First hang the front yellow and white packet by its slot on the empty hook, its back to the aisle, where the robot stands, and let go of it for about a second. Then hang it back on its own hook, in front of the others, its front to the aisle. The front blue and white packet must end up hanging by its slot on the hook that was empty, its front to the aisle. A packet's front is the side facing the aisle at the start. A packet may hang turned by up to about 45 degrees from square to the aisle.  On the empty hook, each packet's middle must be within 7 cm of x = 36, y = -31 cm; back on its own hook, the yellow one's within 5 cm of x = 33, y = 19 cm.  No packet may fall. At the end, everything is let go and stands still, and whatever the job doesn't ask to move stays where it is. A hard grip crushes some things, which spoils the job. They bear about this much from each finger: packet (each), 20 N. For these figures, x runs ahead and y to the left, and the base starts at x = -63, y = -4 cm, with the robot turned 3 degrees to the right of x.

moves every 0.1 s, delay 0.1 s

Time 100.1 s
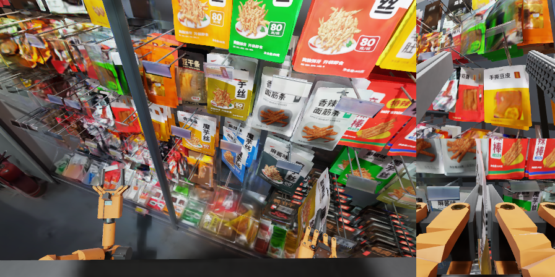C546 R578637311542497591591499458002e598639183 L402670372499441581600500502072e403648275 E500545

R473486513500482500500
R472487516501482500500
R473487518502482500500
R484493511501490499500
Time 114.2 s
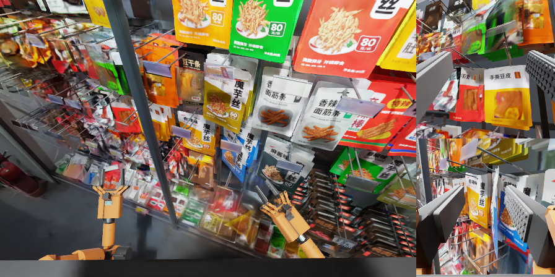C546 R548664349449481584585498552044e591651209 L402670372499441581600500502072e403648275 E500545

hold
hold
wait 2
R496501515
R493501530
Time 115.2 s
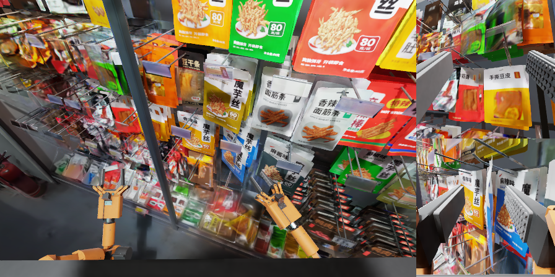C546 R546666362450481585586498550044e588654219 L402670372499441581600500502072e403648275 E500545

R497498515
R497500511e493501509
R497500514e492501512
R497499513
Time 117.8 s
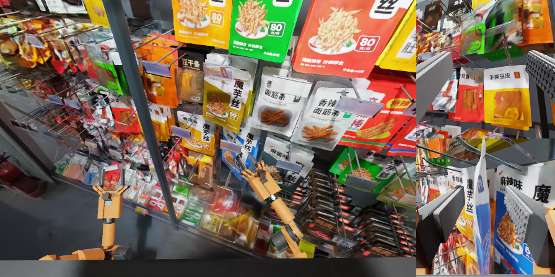C546 R535665386451482585587500550044e578654243 L402670372499441581600500502072e403648275 E500545

R497500504
R497500504
R497500504
R497500504
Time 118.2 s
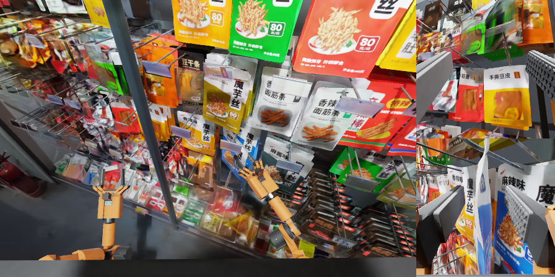C546 R533665387451482585587499550044e578654244 L402670372499441581600500502072e403648275 E500545

R498500502500500500462
R499500500500500500462
R500500500500500500474
R500500500500500500494
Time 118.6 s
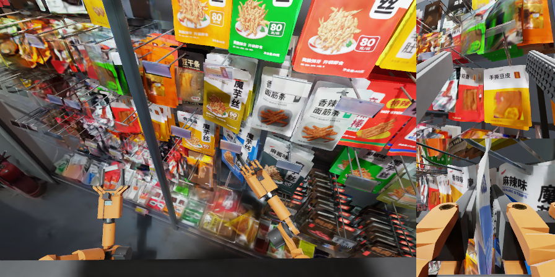C546 R533665388451482585587499550005e577654245 L402670372499441581600500502072e403648275 E500545

hold
hold
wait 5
R500500500500500501496
hold
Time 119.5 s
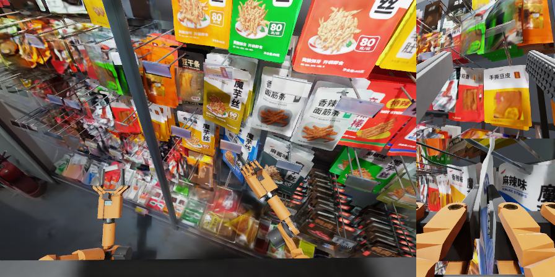C546 R532665388451481585587499550005e578654245 L402670372499441581600500502072e403648275 E500545

R498499494499495502500
R496498487498489503507
R496497485498487503500
R497497485498488503500
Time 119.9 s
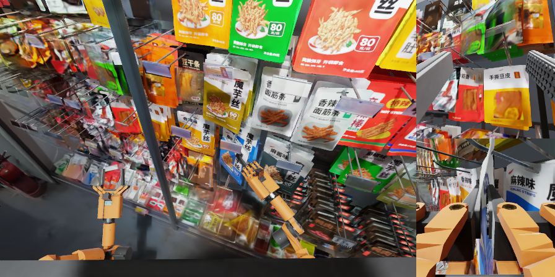C546 R531665383441481579580505560004e585655246 L402670372499441581600500502072e403648275 E500545

R497496485497488503500
R497495486496488504500
R496494487496488504500
R498493487496489504500
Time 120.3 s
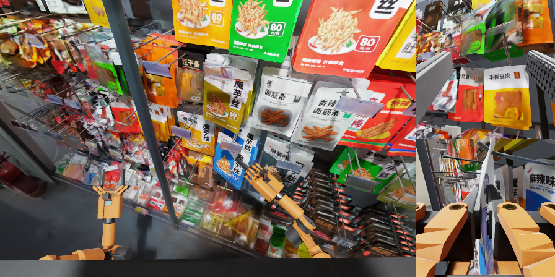C546 R529662377429482568567514573004e595655247 L402670372499441581600500502072e403648275 E500545

R498495487498492502500
R497497488498495502500
R497506491498498502500e496501496
R498514495e490501498
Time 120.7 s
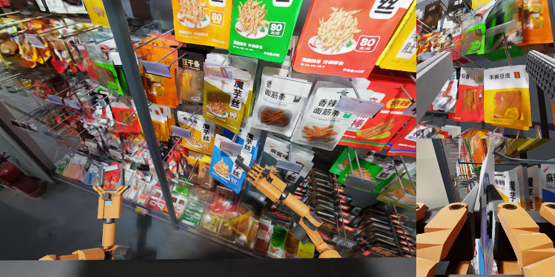C546 R528661373424481562560518578004e599655248 L402670372499441581600500502072e403648275 E500545

R497516492500501500500
R495515488501502500500
R494510478501504499500
R493504469501506499500
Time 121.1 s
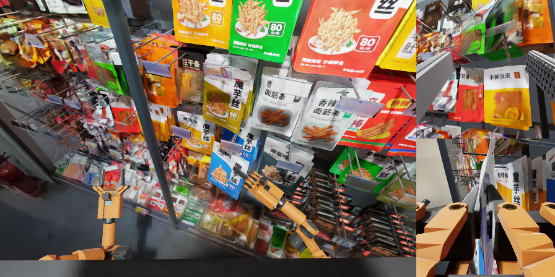C546 R527667368425482564562516577004e595655244 L402670372499441581600500502072e403648275 E500545

R495503474501505499500
R503503475501504498500
R509501470502505497500
R508502475501504498500
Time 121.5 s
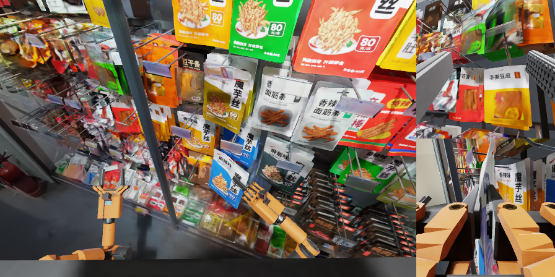C546 R527668354430482569569511572004e592655227 L402670372499441581600500502072e403648275 E500545

R514502478500503498500
R522499477502504496500e502494470
R523501476502504496500e501493470
R524500478501502497500
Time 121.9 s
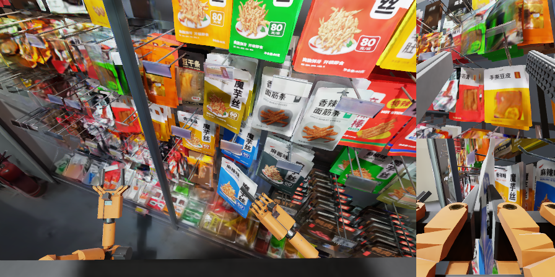C546 R535668345433484573573506568004e594652214 L402670372499441581600500502072e403648275 E500545

R527499480501502497500
R530500481501503497500
R519500487
R519499489501501499500
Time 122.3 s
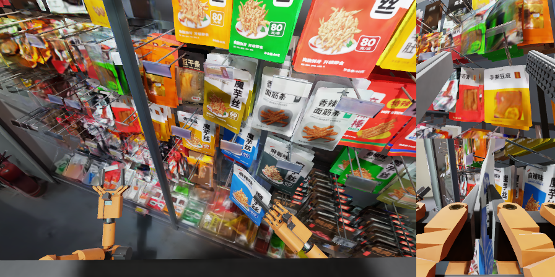C546 R545668337435486575575502566004e598649205 L402670372499441581600500502072e403648275 E500545

R527498486501501498500
R531499484
R519499490e504496492
R521499491501500500500e503497494
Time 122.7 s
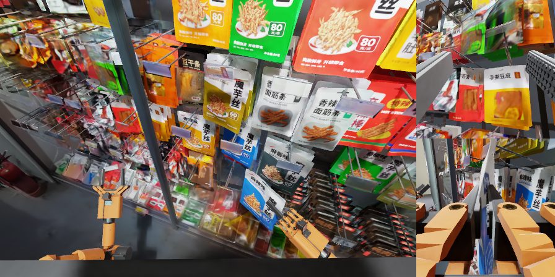C546 R556667332435486575576500565004e604647200 L402670372499441581600500502072e403648275 E500545

R528498489
R533497488
R521500492
R520499493
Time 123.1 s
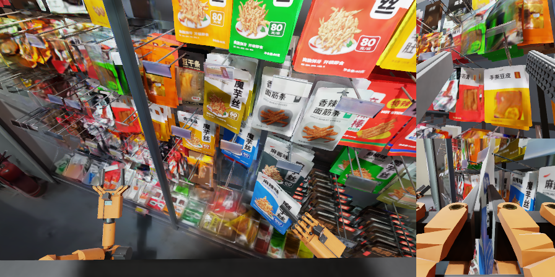C546 R566665328435486575576499566004e608645198 L402670372499441581600500502072e403648275 E500545

R529498490501501500500
R534498489
R520499493
R520499493
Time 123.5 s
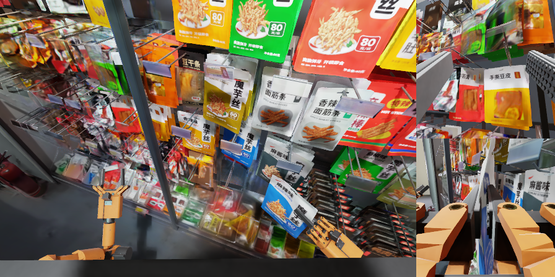C546 R576664325436485575576498565004e613643196 L402670372499441581600500502072e403648275 E500545

R529498489501500501500
R535498488e511496500
R520498493e504499500
R520498493
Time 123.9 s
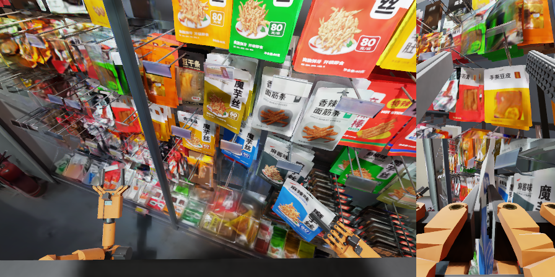C546 R589663321436484575576498565004e618641195 L402670372499441581600500502072e403648275 E500545

R529498490500500501500
R534498489
R521498493
R520498493501500501500
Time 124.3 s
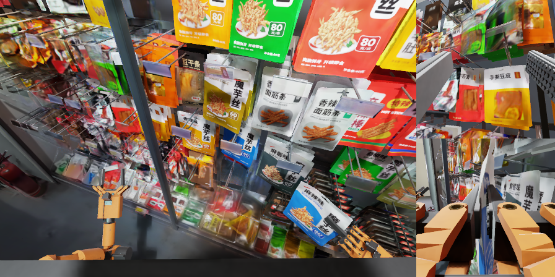C546 R598663317436484575576499565004e623639195 L402670372499441581600500502072e403648275 E500545

R528498490e507500505
R532498490e508499505
R521498493
R517498494
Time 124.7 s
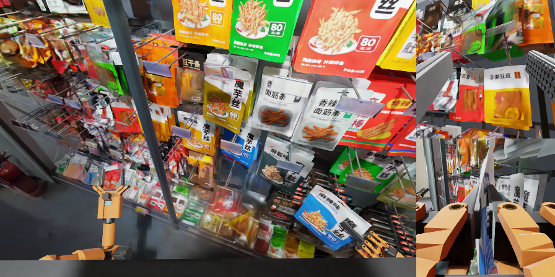C546 R609662313436483575576499565004e626638196 L402670372499441581600500502072e403648275 E500545

R518499493
R516499495
R513499496e501502506
R511499497e499503506
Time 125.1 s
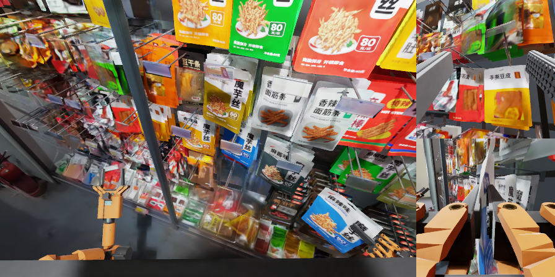C546 R616662311436483575576499565004e629637197 L402670372499441581600500502072e403648275 E500545

R509499498501500501500
R506499498
R506499498
R506499498
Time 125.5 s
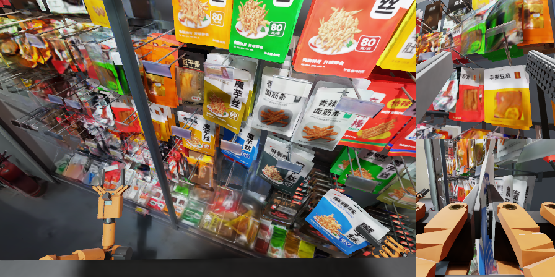C546 R619662310435482574576500566004e630638199 L402670372499441581600500502072e403648275 E500545

R506499498
R505499498
R504499499
R502500500
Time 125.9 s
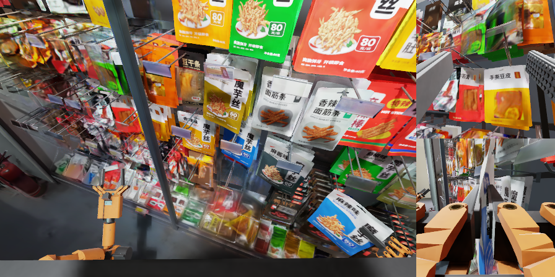C546 R621661309435482574576499566004e631637199 L402670372499441581600500502072e403648275 E500545

hold
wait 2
R506507512497496504500
R511514523494491507500
R509510522496492505500
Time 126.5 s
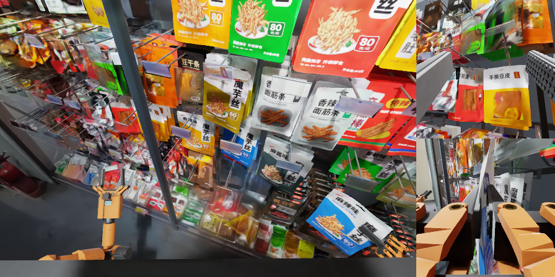C546 R624665313432482571571507570004e635639207 L402670372499441581600500502072e403648275 E500545

R510509523496494504500
R512509529494492505500
R508505519497495503500
R507499518499497502500
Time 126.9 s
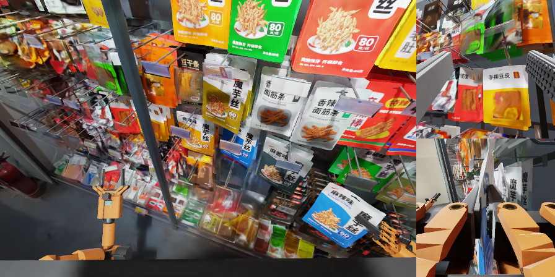C546 R627667323427482566564515575004e641640225 L402670372499441581600500502072e403648275 E500545

R508501522498496502500
R507500518
R505496513499498501500
R504494512
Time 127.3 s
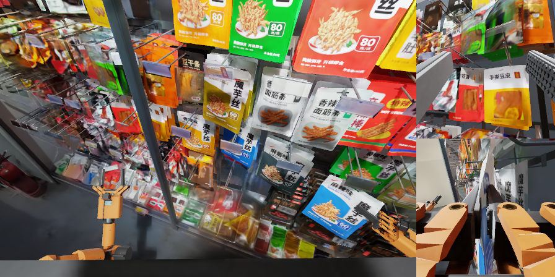C546 R630668330424482563560520578004e644640238 L402670372499441581600500502072e403648275 E500545

R503496508
R502493503
R501488502
R500486502
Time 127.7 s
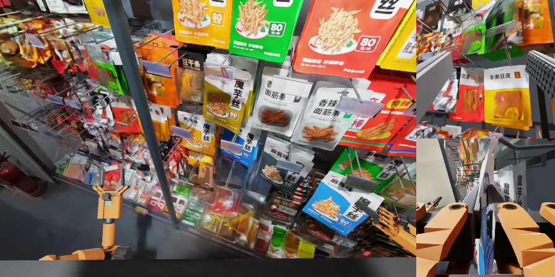C546 R630664333424482563560520578004e645639239 L402670372499441581600500502072e403648275 E500545

R501487502
R501493501
hold
hold
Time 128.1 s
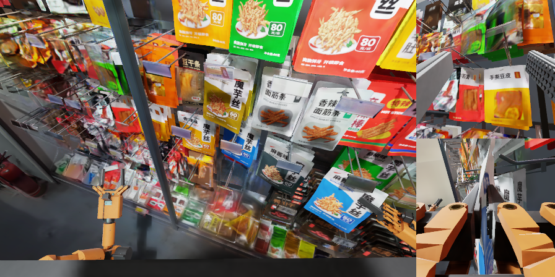C546 R631660333424482563560519578004e645639236 L402670372499441581600500502072e403648275 E500545

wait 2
R501500503
R501500506
R500500504
R501500503
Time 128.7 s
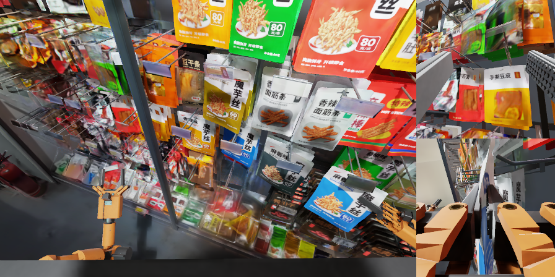C546 R631660334424481563560519578004e645639237 L402670372499441581600500502072e403648275 E500545

R502501504
R501500504
R501500504
R501501505
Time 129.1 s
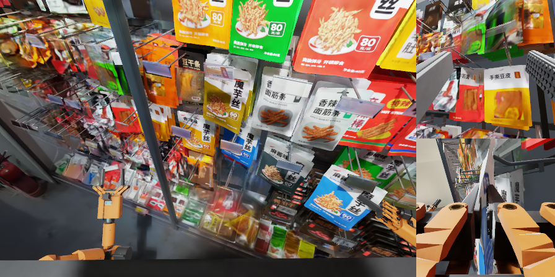C546 R632660336424482563560520578004e645638239 L402670372499441581600500502072e403648275 E500545

R501500504
R501500502
hold
hold
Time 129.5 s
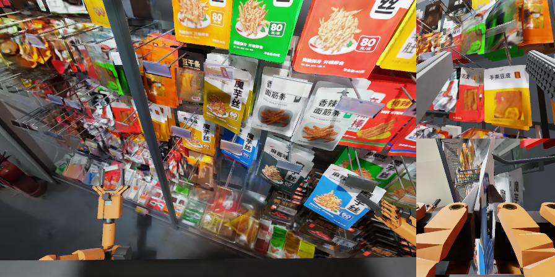C546 R632661337424482562559520578004e646638241 L402670372499441581600500502072e403648275 E500545

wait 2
R501504504502501499500
R502508508503503497500
R502508510503504497500
R502509508504504497500
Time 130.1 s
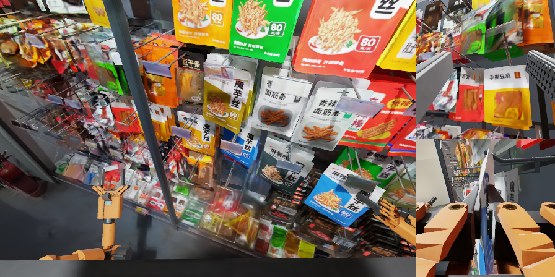C546 R633662339426482564562516577004e645638243 L402670372499441581600500502072e403648275 E500545

R503508509504504496500
R503506510503504496500
R503505509503503497500
R503504508503503497500
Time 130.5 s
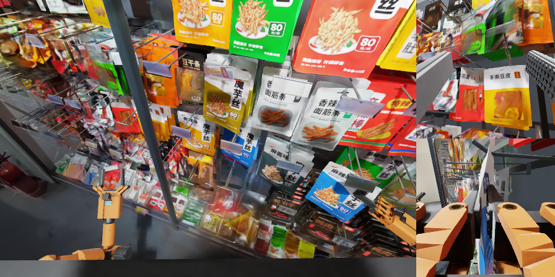C546 R634665343429482568568508573004e644639246 L402670372499441581600500502072e403648275 E500545

R502502507502502498500
R501502503
R502501504501501499500
R501502505502502498500
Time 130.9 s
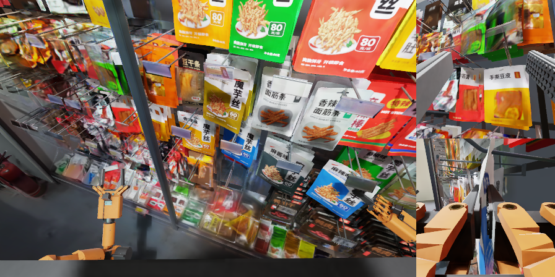C546 R635666346430482569570504571004e644639249 L402670372499441581600500502072e403648275 E500545

R501502505502502498500
R502502504502502498500
R502501504
R500501502
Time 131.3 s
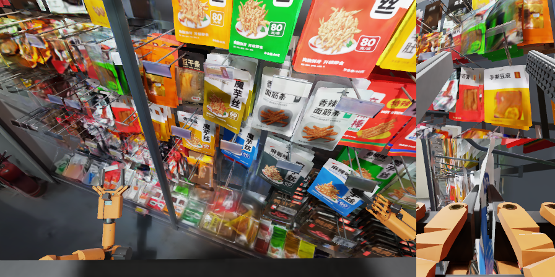C546 R636666347432482571572499569004e644639250 L402670372499441581600500502072e403648275 E500545

hold
hold
hold
R500501500500500500536
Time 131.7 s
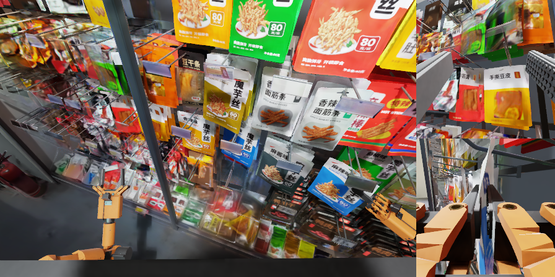C546 R636667348432482571572499569004e644639250 L402670372499441581600500502072e403648275 E500545

R500500500500500500536
R500500500500500500526
R500501500500500500508
hold
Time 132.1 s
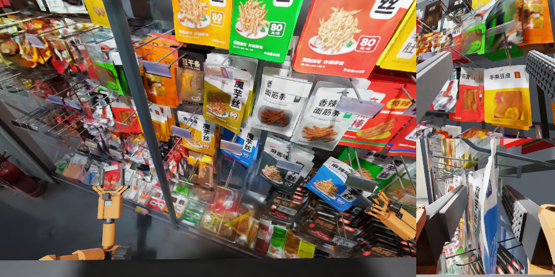C546 R636667348432482571572500569039e644639250 L402670372499441581600500502072e403648275 E500545

hold
hold
R508500490500503500500
R516500481500506500500
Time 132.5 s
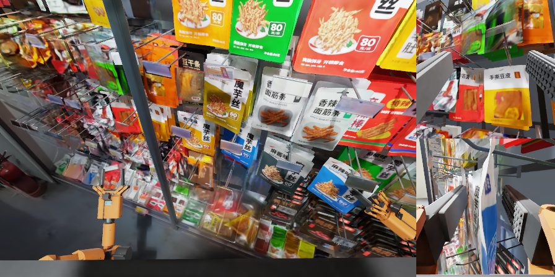C546 R637666347432481571572499569039e644639249 L402670372499441581600500502072e403648275 E500545

R517501476500507500500
R517501475500507500500
R514499471500507500500
R511497467500507500500
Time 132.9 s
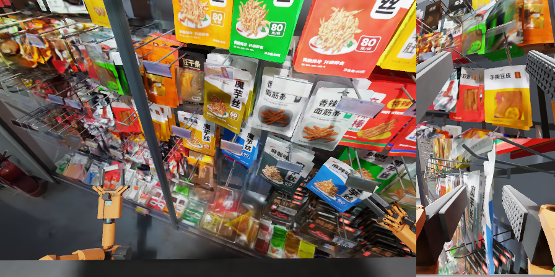C546 R644666337440481578579499561039e643640235 L402670372499441581600500502072e403648275 E500545

R506500479499504500500
R502500478499503500500
R501495473500504500500
R501497472499504500500
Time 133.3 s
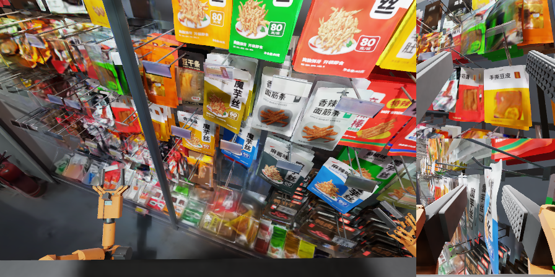C546 R646664325446481582584498555039e641639219 L402670372499441581600500502072e403648275 E500545

R500497478
R500498482500502500500e489501485
R500498485e488502488
R499500488
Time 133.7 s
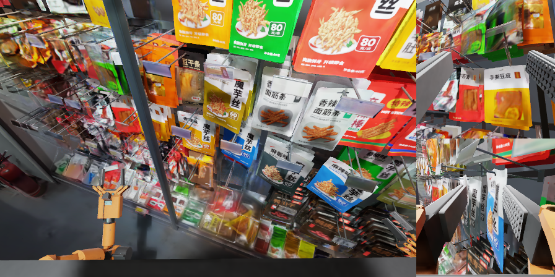C546 R647663317449481584585499552039e637638210 L402670372499441581600500502072e403648275 E500545

R500499491500501500500
R500499493
R500500494500501501500
R500499495
